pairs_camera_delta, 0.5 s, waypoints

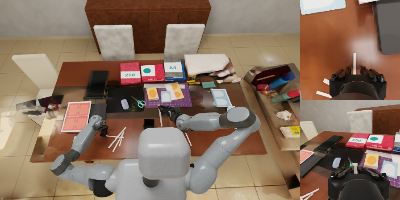R 72 48 1298, -47 -29 83, 87 -31 38, 13. L -377 304 1466, 0 53 85, 11 -85 52, 26. Camera 1414, 0 -54 -84

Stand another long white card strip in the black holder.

R: position x=-63 y=-7 z=-17 rotation rx=+11.8 ry=-8.2 rz=+6.5 grip=-13 | L: position x=+0 y=+3 z=+1 rotation rx=-0.5 ry=-0.4 rz=+0.5 grip=-1
